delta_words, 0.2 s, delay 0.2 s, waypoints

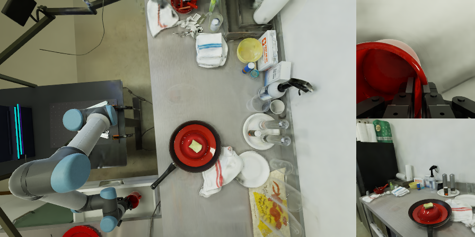R -344 1122 -476, 1 100 -1, -90 1 43, 5. Camera 1046, 0 100 6, 100 0 0

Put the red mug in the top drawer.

R left 2 down 4 away 2 tipaway 0 close 5
